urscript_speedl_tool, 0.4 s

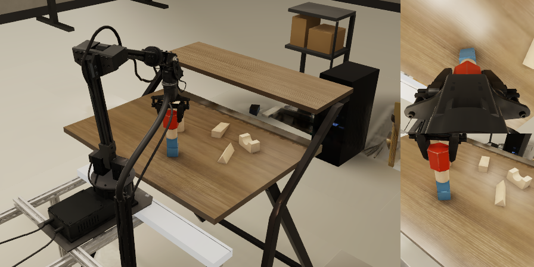R -78 566 1119, 1 100 1, 99 0 -15, 37. Camera 680, 0 48 88, 100 0 0

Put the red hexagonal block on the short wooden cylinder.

speedl(in_tool([-0.001, 0.000, -0.043, 0.00, 0.00, 0.00]), a=5)
rq_move(1)
